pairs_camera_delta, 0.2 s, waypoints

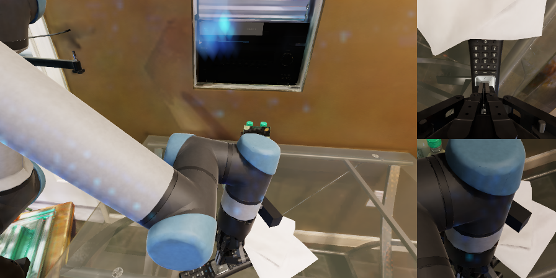R 30 271 496, -20 88 43, 40 47 -79, 1. Camera 544, 1 -86 -51

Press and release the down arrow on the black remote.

position x=+2 y=-28 z=-17 rotation rx=+0.0 ry=+0.0 rz=-0.3 grip=+71
